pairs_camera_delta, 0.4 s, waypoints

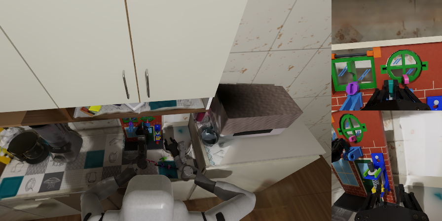R 18 199 1160, -41 -68 61, 90 -19 39, 34. L -154 92 1136, -4 -92 39, 100 -2 6, 10. Camera 1231, 2 -63 -77

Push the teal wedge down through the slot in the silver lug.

R: position x=+1 y=+1 z=+1 rotation rx=+0.2 ry=-0.2 rz=+0.0 grip=-1 | L: position x=-1 y=+6 z=+7 rotation rx=-0.4 ry=-0.1 rz=-0.4 grip=-10
